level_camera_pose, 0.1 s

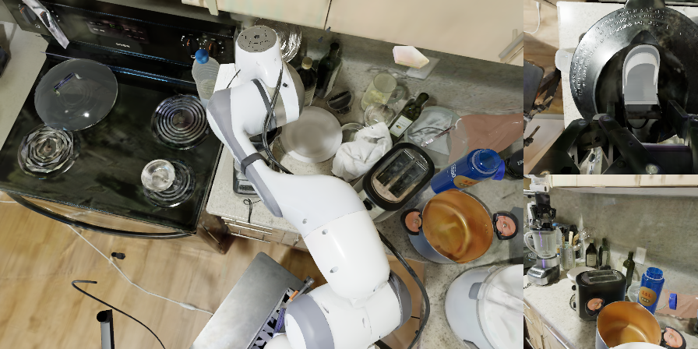R -8 846 408, 0 100 0, 19 0 98, 58. Camera 1213, 0 95 30, 100 0 0
R498711352500600500519500598058

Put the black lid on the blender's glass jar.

R498705352500600500519500598057
